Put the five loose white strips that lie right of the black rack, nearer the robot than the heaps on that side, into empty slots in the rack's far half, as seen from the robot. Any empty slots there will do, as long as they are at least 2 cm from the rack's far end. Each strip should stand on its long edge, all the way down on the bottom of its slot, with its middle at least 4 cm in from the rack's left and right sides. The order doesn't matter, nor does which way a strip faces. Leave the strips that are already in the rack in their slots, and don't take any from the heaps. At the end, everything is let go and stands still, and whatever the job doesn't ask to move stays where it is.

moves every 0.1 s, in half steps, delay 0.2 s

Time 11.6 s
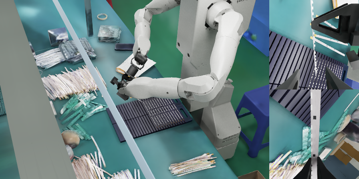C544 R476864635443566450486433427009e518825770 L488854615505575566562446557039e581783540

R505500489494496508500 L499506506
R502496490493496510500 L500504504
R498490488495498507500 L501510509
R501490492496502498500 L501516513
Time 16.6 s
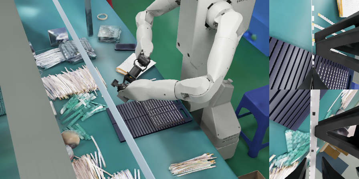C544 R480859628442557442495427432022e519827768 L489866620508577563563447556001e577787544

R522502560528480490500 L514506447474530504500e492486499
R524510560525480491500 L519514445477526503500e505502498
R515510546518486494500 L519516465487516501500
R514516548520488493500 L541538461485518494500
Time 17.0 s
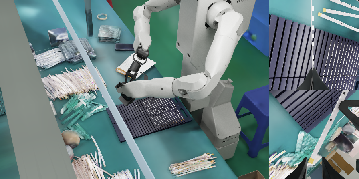C544 R484858637455571446501440420022e515820774 L493869610518587545576458550001e575782543

R521522553524484491500 L536536450479524498500e512510498
R519518543518486493500 L518520462484518502500e513520499
R509518550520486493500 L510518472486518503500
R517528557526482489500 L531542463480524496500
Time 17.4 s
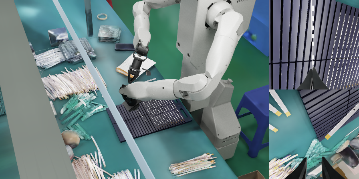C544 R490863646465581452506451413022e514815780 L500877602526592531582462544001e576783543

R520534565529478488500 L522542470479524498500e495520511
R517538568529478488500 L499526491485520500500e496534515
R516540565529480488500 L493522506495510502500
R514542563531480489500 L509534508
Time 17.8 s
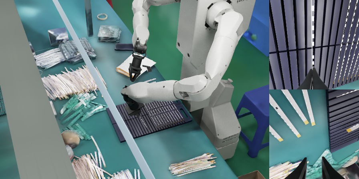C544 R493867655476589461514464408022e513811784 L505883594530594516587466537001e576785543

R513546560531478489500 L507524505
R512546553526480489500e504502502 L500514500e518540510
R503530534516488494500e506506502 L497504501e519542510
R504530526516490494500 L502506505
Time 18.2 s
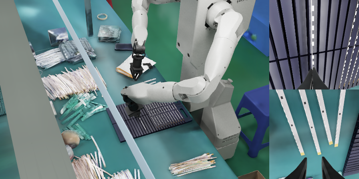C544 R498877669490597480528483405022e512808786 L504887595530595512589468533001e576790546

R511534524519486491500 L516514503
R508534523521486492500 L510508498
R504528511514488493500 L500498496e511520505
R497522503511490496500 L498496495e513522506
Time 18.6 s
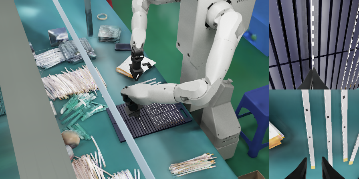C544 R500883675497600492535494407022e512809786 L504888596530595512589468532001e578795547

R495518502510494498500 L503504499
R497510501505496498500 L513510499
R501510498
R499514502 L492492499
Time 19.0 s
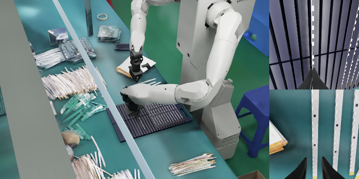C544 R500887676500600499540499408022e511810783 L504888596530595512589468533001e579797548

R497518503 L494496499
R499512502 Le507514505
R498508499 Le507512505
R500510500 L503504503
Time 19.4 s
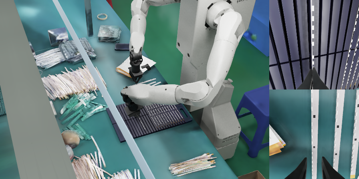C544 R500889676501600499540499409022e511811782 L503888596529595512589468533001e580798548

R500510500 L507506503
R502508501 L500500500
R500504500 L496496500
L496496498
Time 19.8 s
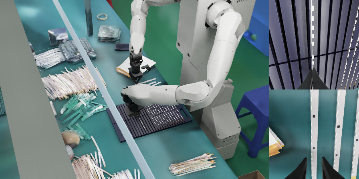C544 R500890676501600499540499409022e511811782 L504888596530595512589468533001e580799548

hold
hold
hold
hold
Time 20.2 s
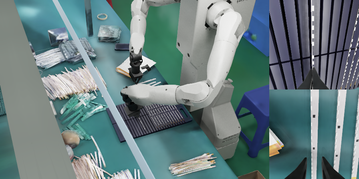C544 R499890676501600499541499409022e511811781 L503888596529595512589468533001e581799548

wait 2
R501510503 L504504502
R501516503 L507508503
R503520503502502501500 L509510504
R504518502 L509510504
R501510498 L506506502
R501508498 L502508501
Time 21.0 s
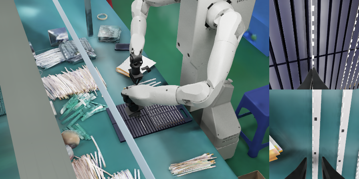C544 R500893677500600500541500409022e512812781 L505889596530595513589467533001e581800548

R498508499 L500510500
R498510499 L500510500
R500512500 L499510502
R500510500 L499508502
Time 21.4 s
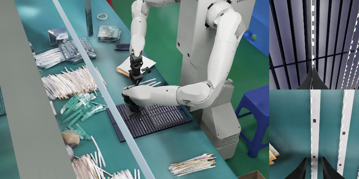C544 R500895676500600500541500409022e512813781 L505890596530595513589467533001e582800548

R500510500 L498506499
R500510500 L497506501
R500510500 L497506501
R500510500 L497506501
R500510500 L500506500
R500510500 L498506499
R500510500 L497506501
R500506500498502499483 L494504499497498501500
R500504500498502499483 L490504498
R502504494496502498493 L486504496
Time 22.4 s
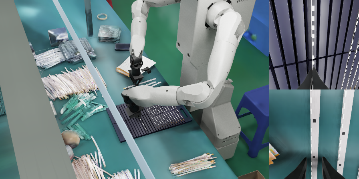C544 R500895676500600500541500409023e512813780 L505890596530594513588467533001e582800549

R507500494 L485504496
R506500496 L481504494
R506500496 L477504492
R506502496 L479504493495500511500
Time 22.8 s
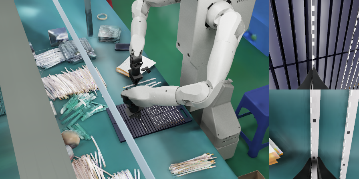C544 R499895677500600501540501409009e512813781 L505890596532594514587465534001e581801549

R506502496 L481506494493502517500
R505502498 L485508496490502524500
R505502498 L493508497488500528500
R503500497 L504508500487500529500
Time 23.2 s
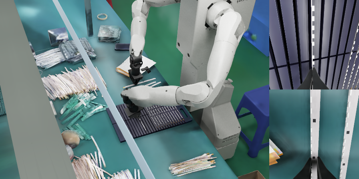C544 R499895677499600501540501408009e512813781 L504890596530594513588467534001e581801549

R505502498 L505506498487500529500
R503502497 L508502497489500526500e551520492
R503500497 L508504497491498522500e548520494
R505500498 L508504497494498513500
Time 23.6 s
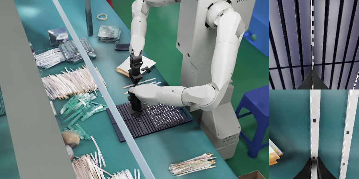C544 R499895677499600500540501408009e512813781 L504892597511599506593488535001e588802547

R503500497 L508504497
R503502497 L503502497
L506502496
L504502495
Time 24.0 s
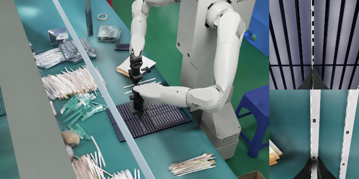C544 R499895677499600500540500408009e512813781 L504892597500600502593499536001e594805546

R503500497 L503502497
R503500497 L503502497
R503500497 L503502497
L503500497
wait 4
R503494499 L501500498500500500514
R503486499 L501500498500500500514
R500472500 L499500497500500500511
R492460499 L493498495
R483444488493506506500 L493488497
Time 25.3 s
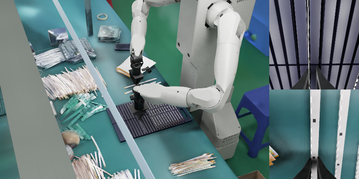C544 R501894676501600499540498409008e512812782 L505892597502600503593497536013e594805546

R470428474484514513500 L493478497
R476450485489510511500 L494480498
R478462480487510510500 L497476507507498499509
R472460464482514512500 L492470514514494497509
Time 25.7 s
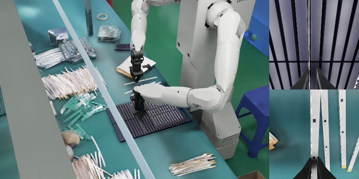C544 R500885673499600493536494407008e512811783 L505892595502600501593498537013e595805545

R474460465483514510500 L490468518516494498505
R471462461482514512500 L488462519519490497500
R467464451478518515500 L491454522525488493500e504506502
R475472461485514511500 L491462520520492493500e503508503
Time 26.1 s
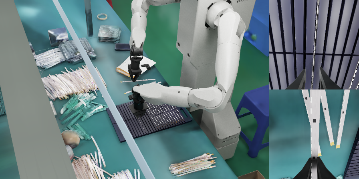C544 R495877665490597480528483405008e511810783 L504887594502600507591495542021e596803544

R479476456480514511500 L484458522519490495500
R470474448475518513500e514526487 L483450534525486491500
R480482465485512511500 L484458532519490495500
R485488463483512508500 L474454530519492497500
